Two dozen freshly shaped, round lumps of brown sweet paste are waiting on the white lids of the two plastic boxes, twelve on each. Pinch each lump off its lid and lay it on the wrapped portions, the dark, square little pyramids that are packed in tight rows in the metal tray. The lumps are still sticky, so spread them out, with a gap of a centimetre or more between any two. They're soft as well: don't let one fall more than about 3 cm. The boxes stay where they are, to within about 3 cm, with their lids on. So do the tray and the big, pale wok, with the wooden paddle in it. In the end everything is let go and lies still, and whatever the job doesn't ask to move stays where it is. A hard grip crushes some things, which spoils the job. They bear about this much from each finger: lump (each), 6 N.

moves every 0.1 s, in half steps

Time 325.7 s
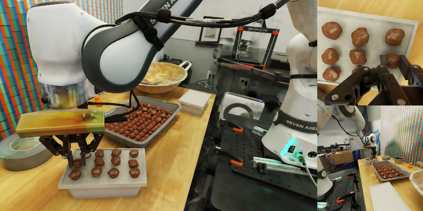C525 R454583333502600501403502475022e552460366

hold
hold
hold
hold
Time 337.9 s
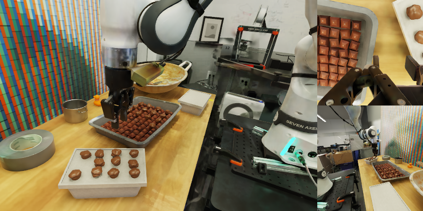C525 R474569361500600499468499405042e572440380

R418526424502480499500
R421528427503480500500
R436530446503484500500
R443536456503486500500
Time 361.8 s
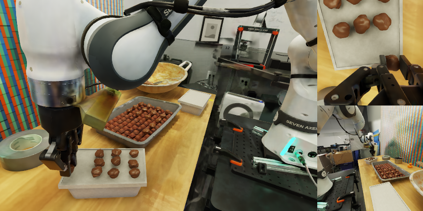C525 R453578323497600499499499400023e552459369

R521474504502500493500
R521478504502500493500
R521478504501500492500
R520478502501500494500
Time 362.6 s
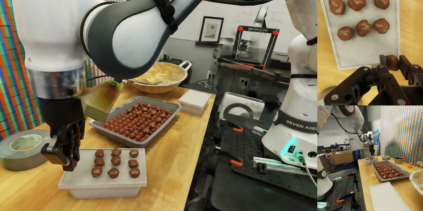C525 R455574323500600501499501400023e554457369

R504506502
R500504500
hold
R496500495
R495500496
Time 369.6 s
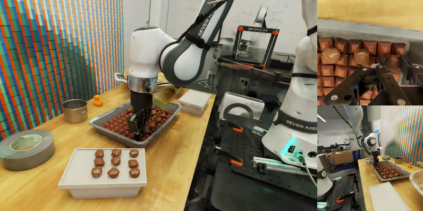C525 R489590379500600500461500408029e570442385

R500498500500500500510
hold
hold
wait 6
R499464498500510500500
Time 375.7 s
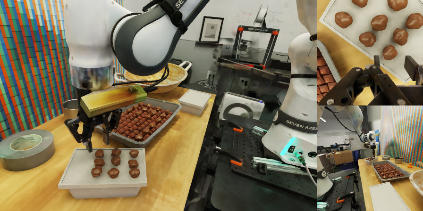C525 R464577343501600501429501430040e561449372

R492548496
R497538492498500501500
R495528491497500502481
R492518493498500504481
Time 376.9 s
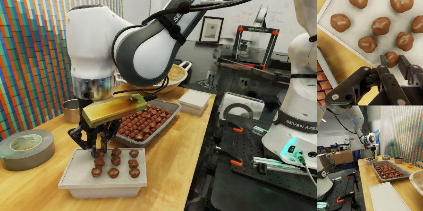C525 R464582343501600500429501430021e559451372

R496504498
R496488498
R498472497
R499452498
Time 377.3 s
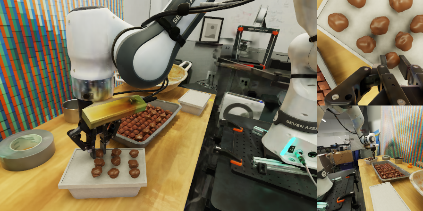C525 R464583343500600500429500430021e558452372

R500434500
R506438501
R511448501
R518462501501500494500
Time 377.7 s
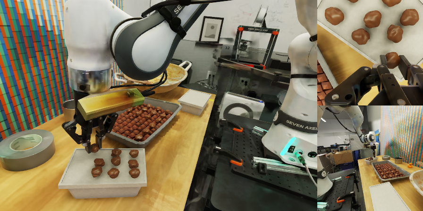C525 R461578343497600500429498430021e560450372

R522472503499500493500
R524478502499500493500
R524478502499500493500
R521478501499500493500
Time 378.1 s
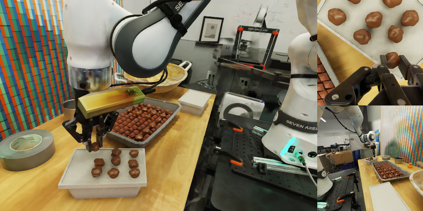C525 R462576343498600501429499430021e561449372

R518482501498502494500
R512488503
R508496504
R504504502
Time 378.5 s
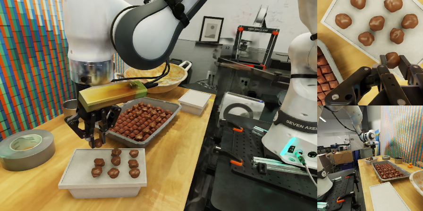C525 R464574343500600500428500431021e562448372

R501506502
R499506498
R496504498
R495502496
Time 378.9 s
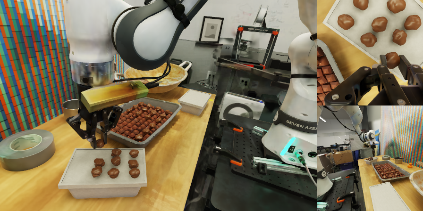C525 R465574343501600500428501430021e562447372

R493502498
R493502498
R493502498
R493502498
R493502498
R493502498
R493502498
R493502498
R494502499
R494502499
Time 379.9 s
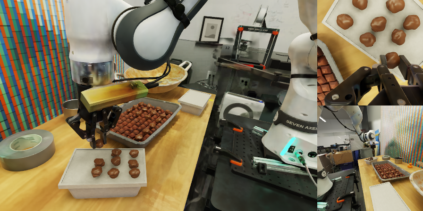C525 R464574343500600500428500430021e562448372

R496502498
R497504500
R497504500
R499504498
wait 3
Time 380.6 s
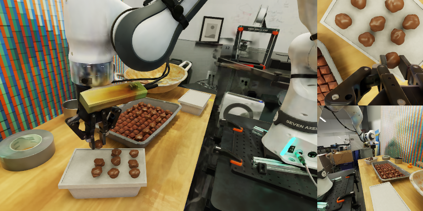C525 R464575343500600500428500430021e562448372

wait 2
R512500529500498500500
R523500556500496500500
R527500560
R537500577
R548494584501496502500
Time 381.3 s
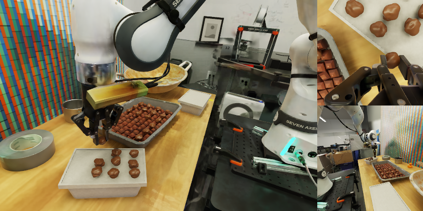C525 R465577351501600499429500429021e562448375

R557490593
R553484575
R556484578
R557484580503496500500
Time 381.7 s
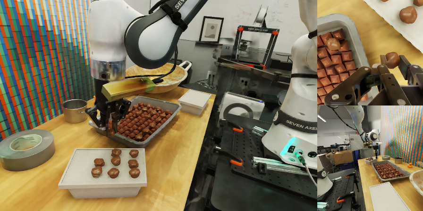C525 R469577362500600499430499428021e565445379

R561484589
R554486572
R554486577503496500500
R556486578
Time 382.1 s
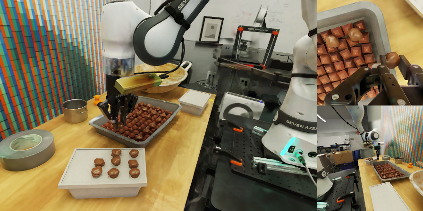C525 R473577373501600499431500427021e568442382

R559486586
R552486571501496502500
R554486572
R555486574
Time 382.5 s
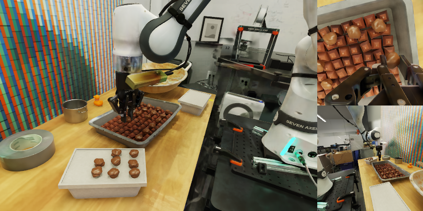C525 R478578384501600499432500426021e571441385

R558486584501496502500
R551486569
R552494571
R552502571503496500500
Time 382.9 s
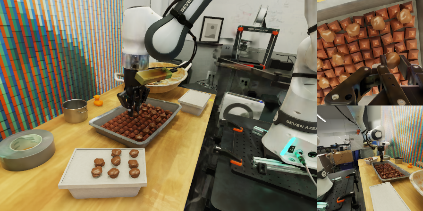C525 R482578395500600499433499425021e574439388

R553510575
R547506560
R533520543501496502500
R521528524502498503500
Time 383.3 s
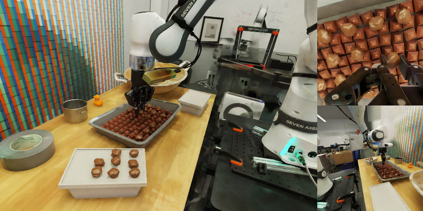C525 R487581404500600499434500425021e574439391

R513536513
R507540509502498503500
R507532509
R507528509
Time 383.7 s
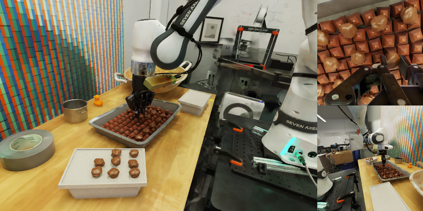C525 R487586405499600499434498425021e572441392

R509522508
R508520507
R508520507
R508514507
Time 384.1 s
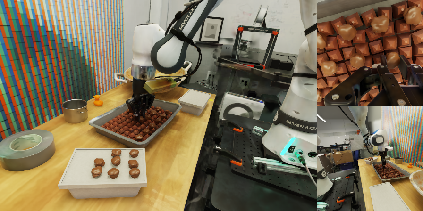C525 R487589405498600498434498425021e570443393

R511510504
R517504502505496496500
R517500502505496496500
R517500502505496496500
R515498503505496496500
R516498505505496496500
R516498505505496496500
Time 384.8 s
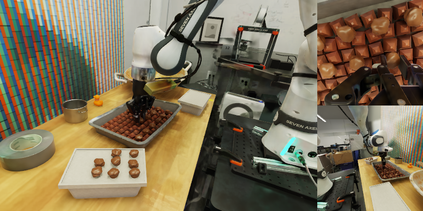C525 R487590405499600498434498425021e570443393

R516498505505496496500
R515498503
R514496502
R508494501
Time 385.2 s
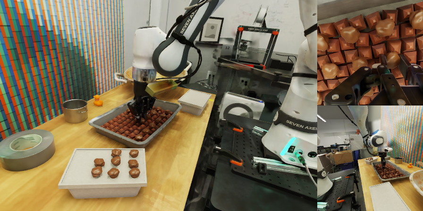C525 R489591405500600500436500423021e570443393

R506492501
R504492499
R504492499
R504494499
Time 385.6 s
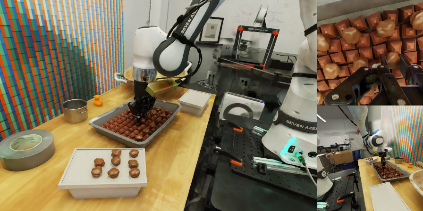C525 R489591405500600500436500424021e570443392

R503496500
R502498499
hold
hold
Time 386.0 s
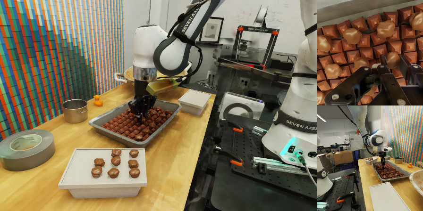C525 R490590405500600500435500424021e571442392

hold
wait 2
R498502501500500500516
R498502501500500500516
R498502501500500500514
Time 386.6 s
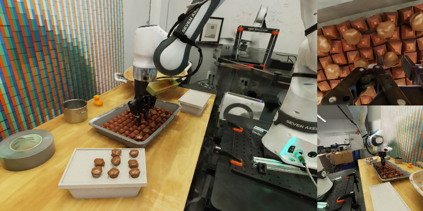C525 R490590405500600500435500424032e571442392

R498502501500500500506
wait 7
R497470500
R499438498
R488408471
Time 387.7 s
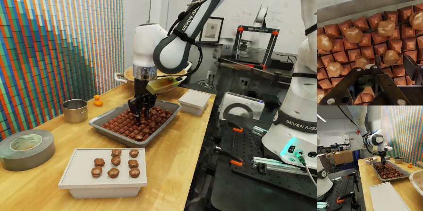C525 R489588406501600501435501424038e572441391

R480388442498498501500
R475408413
R475436396
R474468391
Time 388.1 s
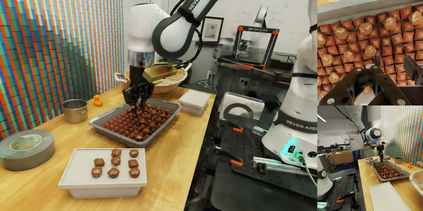C525 R485575396500600502436502423038e577437386

R473486394
R469494398494500499500
R467496402
R461498401
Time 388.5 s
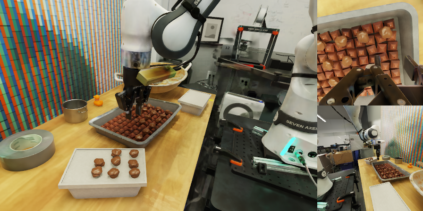C525 R482573381499600502437501422038e577436382

R458500401
R457502402
R457504402
R455506403496498498500
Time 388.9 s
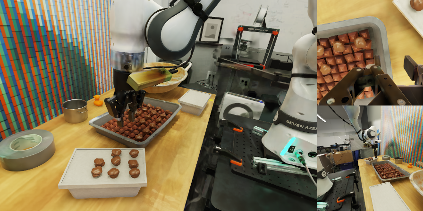C525 R478572366499600501437500423038e574438378

R455506403
R455508403
R454510402
R456510408
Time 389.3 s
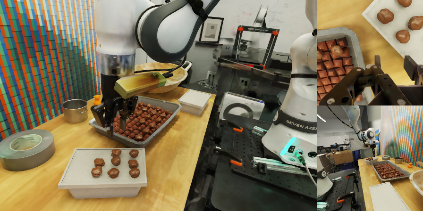C525 R474571353499600501438500422038e570440375

R465512429
R468516439
R471520449
R472522454
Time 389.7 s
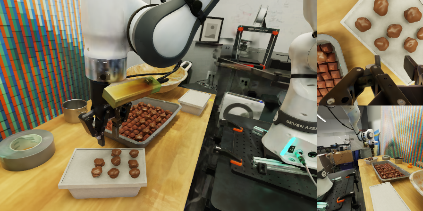C525 R470572344499600501438500422038e567443372

R474522457499498498500
R478520462
R481516466
R482514471
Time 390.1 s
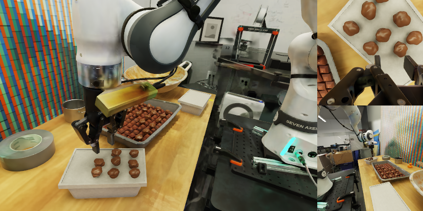C525 R469574340499600501438501421038e565445371

R484514472
R485514474
R485514474
R487514480
